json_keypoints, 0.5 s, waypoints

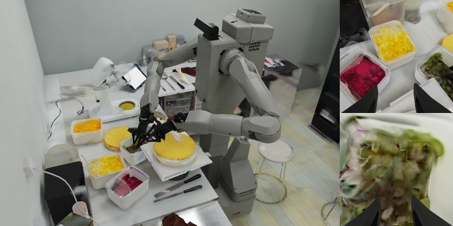R 588 44 82, 44 23 -87, 46 -89 0, 37. L 569 264 295, 76 -31 -57, -38 -93 0, 44. Camera 900 1491 1321, -29 -77 -56, -94 35 0
{"right": {"points": [535.0, 16.4, 185.4, 575.4, 69.3, 81.6, 601.3, 19.1, 81.4]}, "left": {"points": [477.9, 301.4, 363.4, 557.1, 234.3, 295.3, 581.3, 293.5, 295.1]}}

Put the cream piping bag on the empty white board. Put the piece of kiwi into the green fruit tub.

{"right": {"points": [526.5, 13.5, 249.6, 564.7, 67.0, 145.1, 591.6, 15.8, 144.7]}, "left": {"points": [477.6, 301.4, 363.2, 556.8, 233.3, 295.4, 581.7, 294.5, 295.3]}}
